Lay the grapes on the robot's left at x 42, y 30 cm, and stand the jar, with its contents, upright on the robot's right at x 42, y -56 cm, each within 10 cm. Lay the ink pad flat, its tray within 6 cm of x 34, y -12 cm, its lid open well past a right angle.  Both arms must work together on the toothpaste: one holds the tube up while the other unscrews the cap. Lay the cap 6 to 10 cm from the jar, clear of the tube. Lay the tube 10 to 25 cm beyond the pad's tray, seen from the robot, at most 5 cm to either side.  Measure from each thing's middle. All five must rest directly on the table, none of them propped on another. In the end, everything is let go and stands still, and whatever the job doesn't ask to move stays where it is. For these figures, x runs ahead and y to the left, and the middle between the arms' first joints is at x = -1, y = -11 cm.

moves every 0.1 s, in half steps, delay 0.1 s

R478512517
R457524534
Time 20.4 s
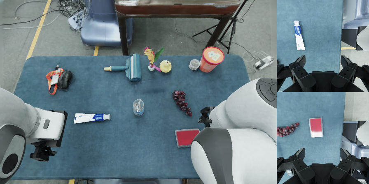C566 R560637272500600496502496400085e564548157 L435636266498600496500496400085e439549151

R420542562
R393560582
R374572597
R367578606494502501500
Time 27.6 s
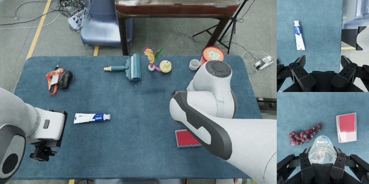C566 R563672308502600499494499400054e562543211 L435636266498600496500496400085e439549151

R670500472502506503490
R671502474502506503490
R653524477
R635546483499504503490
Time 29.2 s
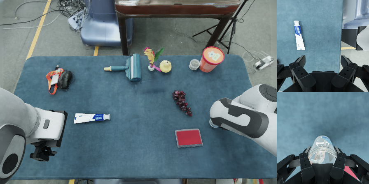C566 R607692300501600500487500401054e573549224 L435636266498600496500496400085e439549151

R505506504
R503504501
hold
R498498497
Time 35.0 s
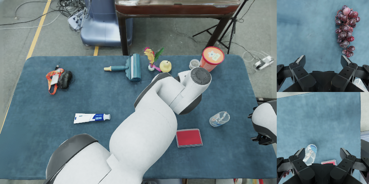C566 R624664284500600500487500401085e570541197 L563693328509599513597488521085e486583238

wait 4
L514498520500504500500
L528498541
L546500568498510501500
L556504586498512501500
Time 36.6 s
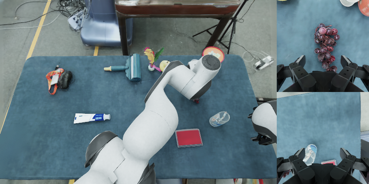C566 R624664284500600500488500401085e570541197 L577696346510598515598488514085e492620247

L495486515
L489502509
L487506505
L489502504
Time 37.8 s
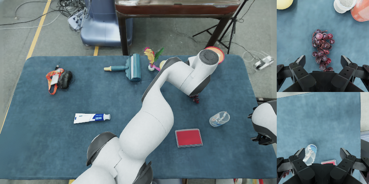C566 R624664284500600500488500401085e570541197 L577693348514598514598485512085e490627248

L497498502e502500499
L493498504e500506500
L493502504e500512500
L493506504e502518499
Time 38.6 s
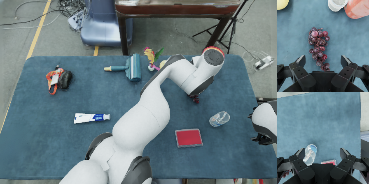C566 R624664284500600500488500401085e570541197 L580690347514598515598485508085e490623248

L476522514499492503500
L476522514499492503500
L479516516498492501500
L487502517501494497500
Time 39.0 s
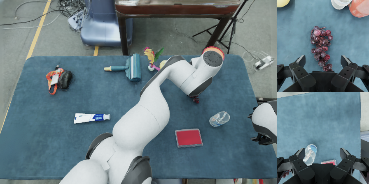C566 R624664284500600500488500401085e570541197 L578694346511598513599487510085e490625248

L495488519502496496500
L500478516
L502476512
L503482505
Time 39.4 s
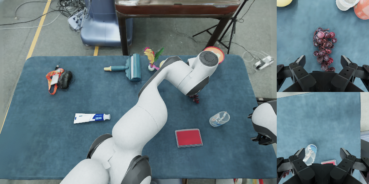C566 R624664284500600500488500401085e570541197 L576694348512598514598486512085e490627248

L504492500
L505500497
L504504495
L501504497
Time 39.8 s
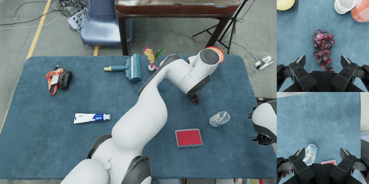C566 R624664284500600500488500401085e570541197 L577692349513598515598485512085e490627248

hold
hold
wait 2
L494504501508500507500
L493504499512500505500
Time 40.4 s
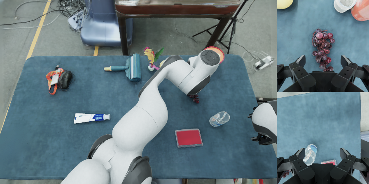C566 R624664284500600500488500401085e570541197 L577693348512598515598486512085e491629247

L490508494522498506500e456362527
L489512488531496505500e449330527
L480518486540494505500e439294530
L462530490540490505500e425266543
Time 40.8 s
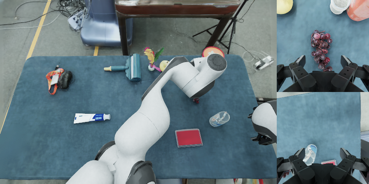C566 R624664284500600500488500401085e570541197 L579691348508597522599490507085e495632243

L448536493540486502500e409244559
L448536490533486497500e391238579
L459528484527490494500e376238598
L470518480521494488500e364242612
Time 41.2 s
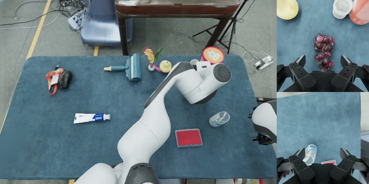C566 R624664284500600500488500401085e570541197 L576694349499594533600498509085e502633234

L482508476519496485500e355252622
L487498477518498483500e348262628
L491492480518500483500e345266632
L488492484519500485500e344268635
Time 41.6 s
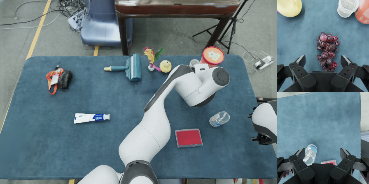C566 R624664284500600500488500401085e570541197 L575696348498594533599498511085e504630232

L481492488519502485500e342270639
L474492494520502486500e338272641
L469494499520502486500e338272643
L469496499520502486500e336272644
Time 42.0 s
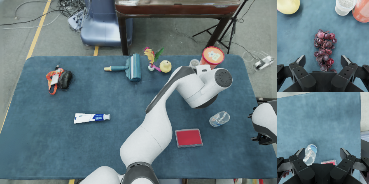C566 R624664284500600500488500401085e570541197 L577696347499594533599497512085e505630231

L470500496518504487500e336274644
L473504493518504487500e336276644
L476506491518504487500e336276644
L480506489518506487500e336276644
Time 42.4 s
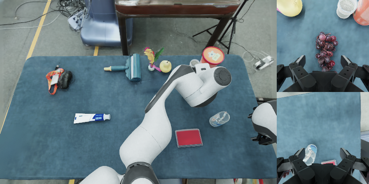C566 R624664284500600500488500401085e570541197 L576695348499594533599497513085e505629231

L483506487518506487500e336276644
L485506486518506487500e336276644
L485506486518506487500e336276644
L514496497502504499500e497500506
L528478505504504495500e490496515
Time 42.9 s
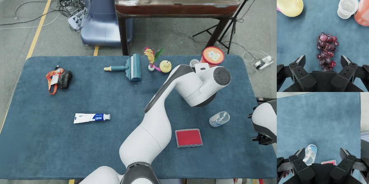C566 R624664284500600500488500401085e570541197 L575695348499594533599497513085e505629231

L546452513509506492500e482490529
L566426522514508488500e468482546
L578408524517510481500e455476562
L580408523517510481500e440470576
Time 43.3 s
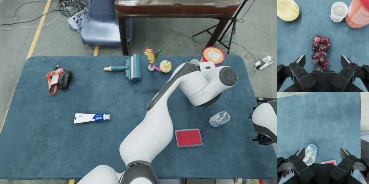C566 R624664284500600500488500401085e570541197 L581688349502593538599494510085e504628233

L571422515515510482500e427468586
L555450503513510486500e412464596
L528488493509510492500e400458599
L500524484504508495500e392454596
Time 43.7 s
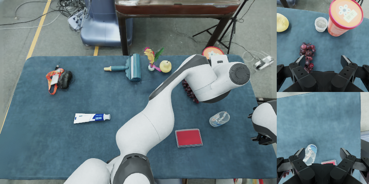C566 R624664284500600500488500401085e570541197 L591675352511589545599486505085e497624242

L476552474499506498500e388454589
L450574469494504501500e387452581
L431586463491500505500e392452569
L423582461490498506500e403450555
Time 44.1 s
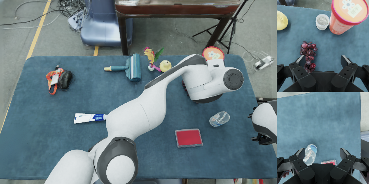C566 R624664284500600500488500401085e570541197 L588683350510589545599487504085e485620252

L428568463490498503500e416452543
L447542468494498501500e436456529
L472516475e455462519
L491496480
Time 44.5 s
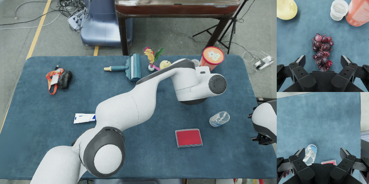C566 R624664284500600500488500401085e570541197 L577695348506591541599491507085e475617258

L503486482
L510484485
L509486488501502495500
L508488491499502494500
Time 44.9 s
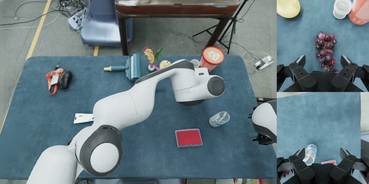C566 R624664284500600500488500401085e570541197 L576695346505591541599492507085e473615259

L505490493
L502492496
L502496499
hold
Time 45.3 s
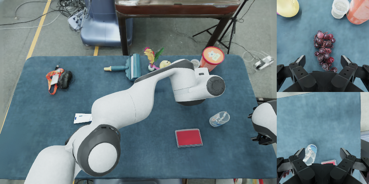C566 R624664284500600500488500401085e570541197 L576694345507591541599489506085e472613259

hold
hold
hold
hold
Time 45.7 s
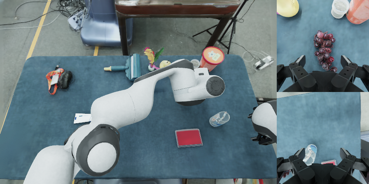C566 R624664284500600500488500401085e570541197 L576694345508591541599489506085e472613259

hold
L503518510
L505534518
L508552526
L511566531
L515566531
L515562531
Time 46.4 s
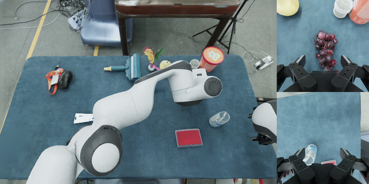C566 R624664284500600500488500401085e570541197 L576700347507591541599489507085e474617259

L512544525
L509530520
L507518517
L506512515
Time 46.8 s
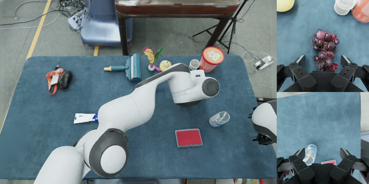C566 R624664284500600500488500401085e570541197 L577704349507591541599489507085e476622258

L504512511501502502460
L503514510501502502460
L502514508501502502460
L500510509500500500460
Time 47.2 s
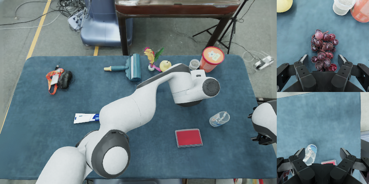C566 R624664284500600500488500401085e570541197 L578704349508591541599489506066e478623257

L497502511500500500460
L498498508500500500460
L499496503500500500460
L500494500500500500460
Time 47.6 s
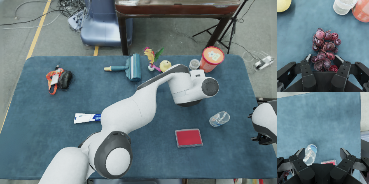C566 R624664284500600500488500401085e570541197 L577706350507591541599489506052e479625256

L501494497500500500460
L501494497
L499496498
hold
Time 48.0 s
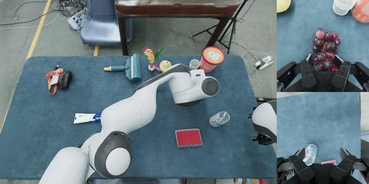C566 R624664284500600500488500401085e570541197 L578705350508591541599489506052e479625256

hold
hold
hold
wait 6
L487468494
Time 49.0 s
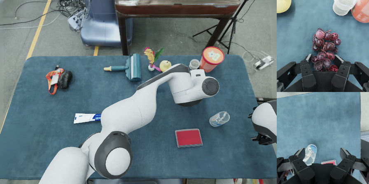C566 R624664284500600500488500401085e570541197 L578705351507591541599489506052e479625256

L474436492
L441406481
L411384473
L364398455
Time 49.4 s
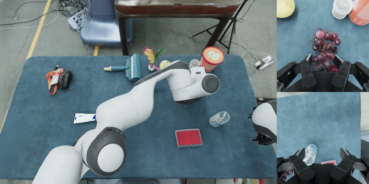C566 R624664284500600500488500401085e570541197 L575698350509591540599488505051e473618259

L326422438502500503490
L298462420500502504490
L288498400498506504490
L293524376495510503490
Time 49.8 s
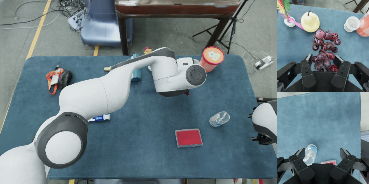C566 R624664284500600500488500401085e570541197 L553682351508590543599488506051e450600263

L301532369497508502490
L303518384498506501490
L301502402
L299490414502502499490
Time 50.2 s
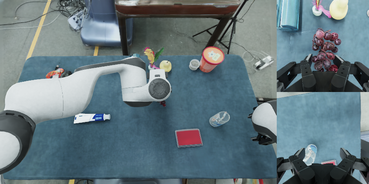C566 R624664284500600500488500401085e570541197 L524687336509591540599490501051e424586257

L301486422
L303486426503502498490
L306486426
L310484429
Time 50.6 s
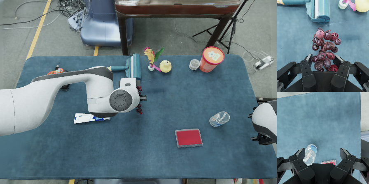C566 R624664284500600500488500401085e570541197 L494687325510591540599489500051e405575244

L309484432503504501490
L311484435
L313482439503506501490
L314482440
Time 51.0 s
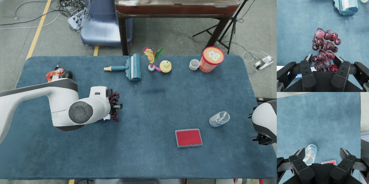C566 R624664284500600500488500401085e570541197 L465687315511591539599489498051e394566226

L313482443
L314482445503504498490
L315482447
L317482450503504498490
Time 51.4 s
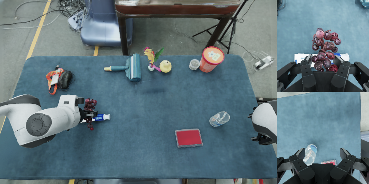C566 R624664284500600500488500401085e570541197 L437688305511591539599490495051e388561207

L316482453
L331498458505504497490
L348512467506502494490
L383540481507502492490
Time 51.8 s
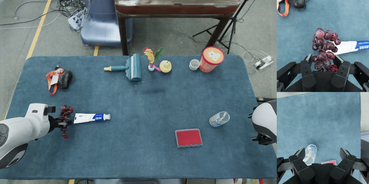C566 R624664284500600500488500401085e570541197 L408688294510592537599492493051e384561191

L410564491507500492490
L439570507507500492490
L457564522508500493490
L474552535509500495490
